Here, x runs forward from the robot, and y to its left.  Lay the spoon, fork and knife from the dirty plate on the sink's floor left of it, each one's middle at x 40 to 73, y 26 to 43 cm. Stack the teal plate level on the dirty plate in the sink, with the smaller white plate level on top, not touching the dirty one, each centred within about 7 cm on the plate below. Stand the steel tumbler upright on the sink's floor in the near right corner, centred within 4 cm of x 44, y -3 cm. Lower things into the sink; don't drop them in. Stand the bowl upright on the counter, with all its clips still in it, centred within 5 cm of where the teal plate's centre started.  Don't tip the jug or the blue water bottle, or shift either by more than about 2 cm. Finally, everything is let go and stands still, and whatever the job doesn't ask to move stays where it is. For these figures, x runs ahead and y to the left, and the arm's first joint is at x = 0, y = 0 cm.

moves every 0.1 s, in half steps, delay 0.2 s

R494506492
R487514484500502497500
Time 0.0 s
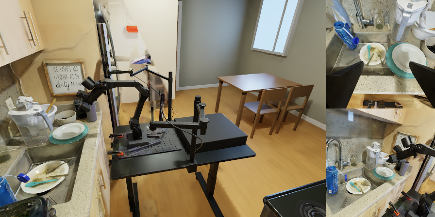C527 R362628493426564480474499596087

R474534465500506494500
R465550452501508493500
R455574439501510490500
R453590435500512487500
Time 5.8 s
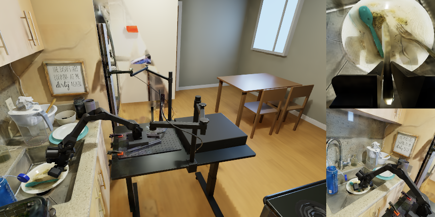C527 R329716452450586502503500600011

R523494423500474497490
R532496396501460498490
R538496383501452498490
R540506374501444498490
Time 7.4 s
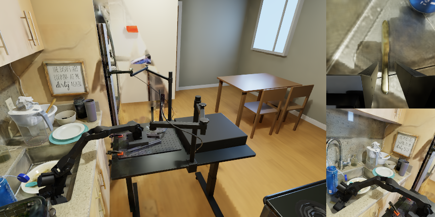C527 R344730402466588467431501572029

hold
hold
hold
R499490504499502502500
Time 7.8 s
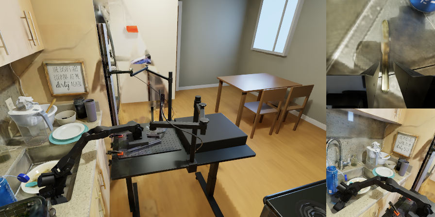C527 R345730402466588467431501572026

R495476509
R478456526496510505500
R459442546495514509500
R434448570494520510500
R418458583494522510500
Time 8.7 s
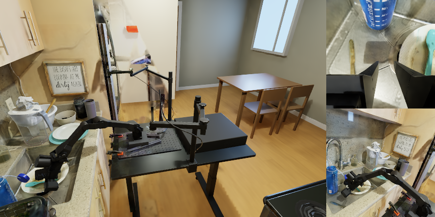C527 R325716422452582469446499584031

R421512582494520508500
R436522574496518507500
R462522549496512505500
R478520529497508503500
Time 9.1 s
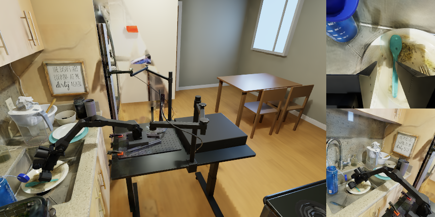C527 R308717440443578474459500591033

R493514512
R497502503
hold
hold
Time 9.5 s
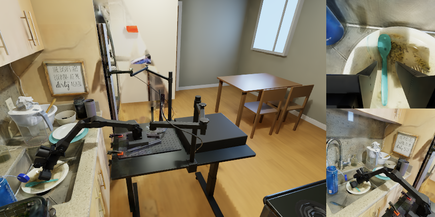C527 R304721445440576476463500593033

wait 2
R497512500
R496526499
R491544495
R490558494
R491544495
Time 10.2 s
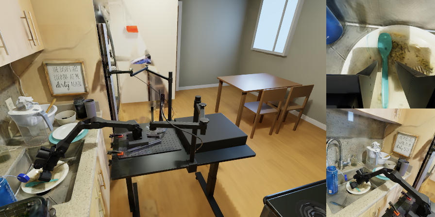C527 R304724444440576476463500593033

R494534500
R497514497499500502467
R498504499499500502467
R500502500500500500482
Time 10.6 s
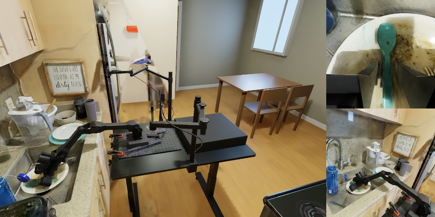C527 R303732444440576476463500593026

R500500500500500500490
R499500502500500500490
R502502501500500500490
hold
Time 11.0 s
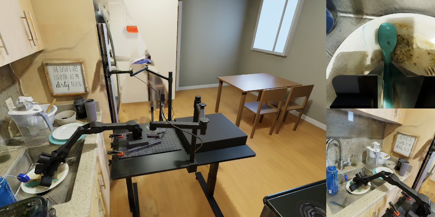C527 R302733444440576476463501593011

hold
hold
hold
hold
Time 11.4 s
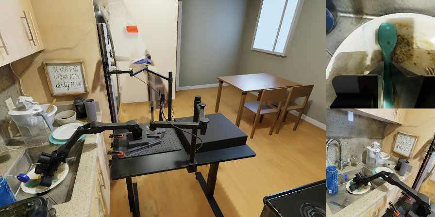C527 R302733444440576475463501593011

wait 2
R500488500
R500478500
R504454495
R509434489
R510444485
R510464485
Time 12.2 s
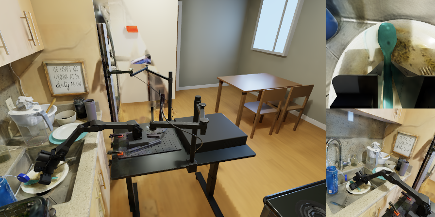C527 R303727444440576476463501593011

R505482494
R503496500
hold
hold
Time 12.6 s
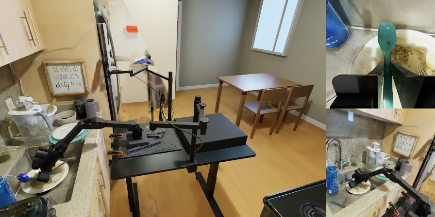C527 R304720441440576475463501593011

hold
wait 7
R509496486497496500490
R519496474493494502490
R541492448491486505490
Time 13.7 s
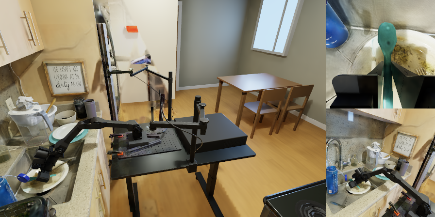C527 R304720441440576475463501593011

R562490426489480504490
R582498405493472502490
R593508398499468502490
R593530398507466498490
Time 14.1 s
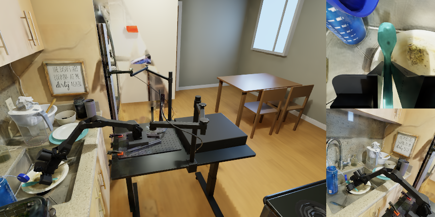C527 R314718430441572465454505588011

R588548401514466493490
R557558425516476490490
R532568449519484490490
R511554478512492495490
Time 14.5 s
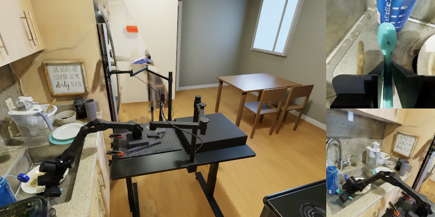C527 R331724410452576456435503576011

R505536491
R500520500500500500517
R497504500500500500517
R499500502500500500516
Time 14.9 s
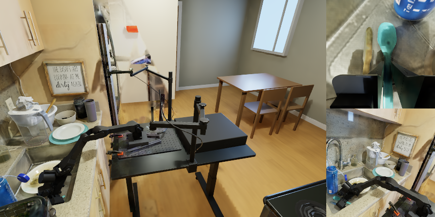C527 R334734406457580459430500572011

hold
hold
hold
hold
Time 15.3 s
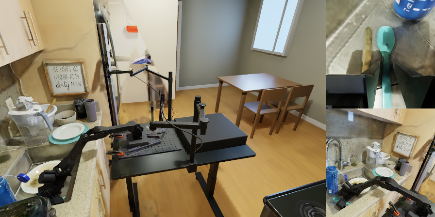C527 R334734406457580459431500572026

hold
R500488506501502498500
R498478512504502498500
R488456537513504500500
R478440560519508503500
R466446594524512502500
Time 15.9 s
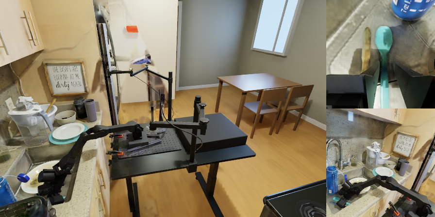C527 R334732408458582461431499573026

R457458613527514502500
R454472626528514500507
R452480629529514503507
R452494629527512502505
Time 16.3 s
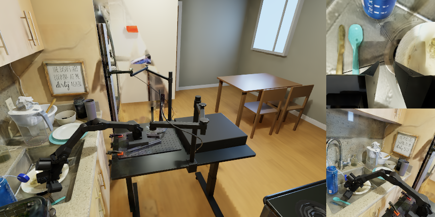C527 R326722427454586479437486577028

R452502629527512502500
R457510613524510502500
R465514598520510501500
R477514564513506500500
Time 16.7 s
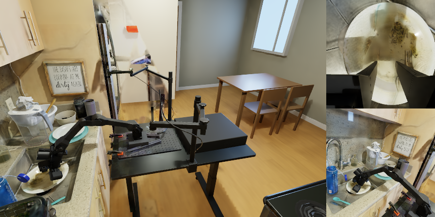C527 R317720452452588499444471578033

R487514541508504499500
R496508515
R497502503
hold
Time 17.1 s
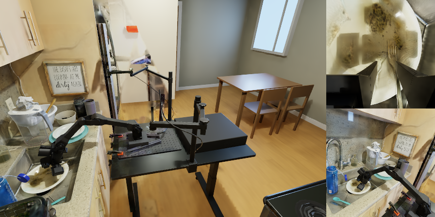C527 R313723465453588508447464577033

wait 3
R499504507
R499508517
R499516536
R497522547502500501500
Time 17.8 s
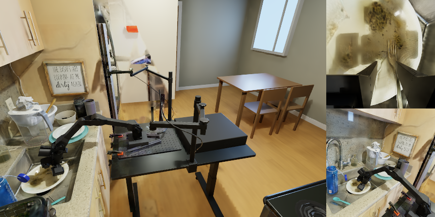C527 R313724465453588509447464577033

R495524543
R495522535
R496516520
R496516515
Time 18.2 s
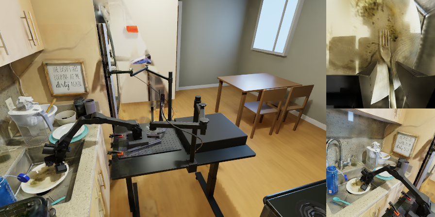C527 R312728474452587509448463577033

R495508506499500502467
R497504503500500500467
R502504501500500500481
R500500500500500500494
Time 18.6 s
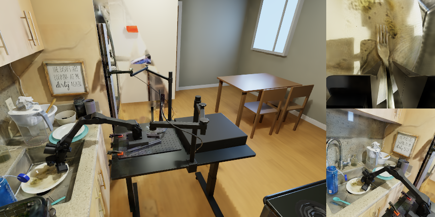C527 R311730476452587509447463577013

R500500500500500500494
R501500498500500500494
hold
R502494494
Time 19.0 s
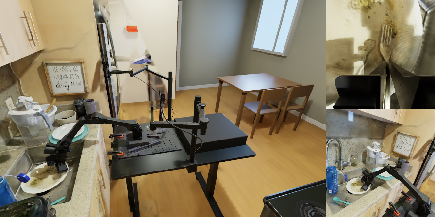C527 R311730476452587509448463577007

R503486487
R505474463
R508468441
R511458434
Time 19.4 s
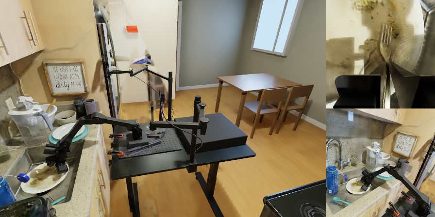C527 R312729474453588509447463576007

R514454439
R511464459
R506476474
R503488490
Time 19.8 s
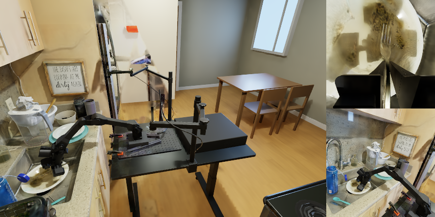C527 R315722462452587509447463576007

R500494497
hold
hold
hold
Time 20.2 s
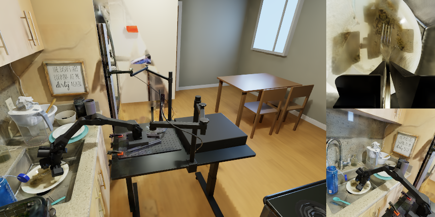C527 R315720460452587509447463576007

hold
R503498490496498502494
R508496478495498503494
R520496449489494504494
R525492427483490504494
R529496399476486504494
R531498382469484503494
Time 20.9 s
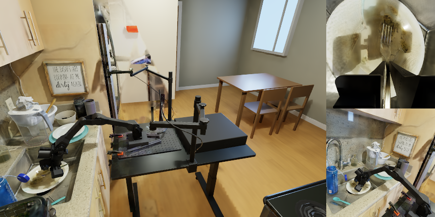C527 R317719454450587504446466577007

R530508374467482499494
R529518375467482496494
R523536386470484493494
R515546395471484491494
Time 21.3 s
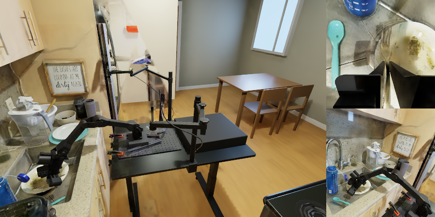C527 R323720430450584480438481576007

R505552429479490490494
R499554455488494493494
R497540479495498496494
R498528493
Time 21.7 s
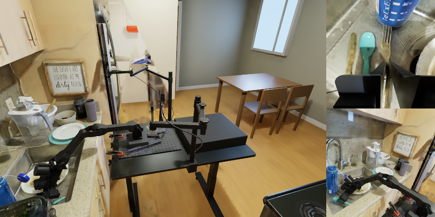C527 R326729413458582462431498572007

R499516502500500500521
R497504500500500500521
R500502500500498500519
hold
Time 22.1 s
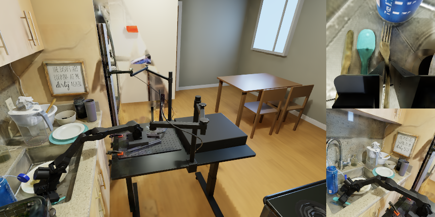C527 R325734411458582461431499572019

hold
hold
hold
R502488504503498503500
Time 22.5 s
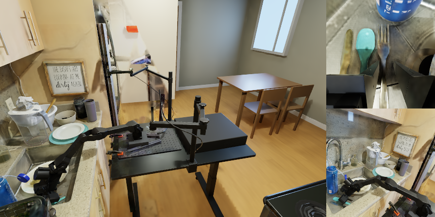C527 R325734412459582461431500572027

R501476508503496505500
R502450523510492516500
R497418534512490526500
R497404560520490538500
R497396578524490546500
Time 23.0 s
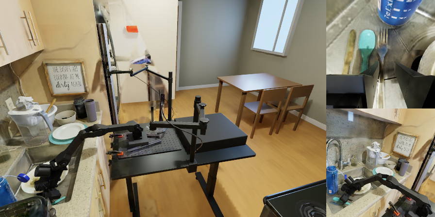C527 R326728414455581462428492569027

R498402595527492552515
R498410602529496553515
R497420610528500554523
R499426617529502556515
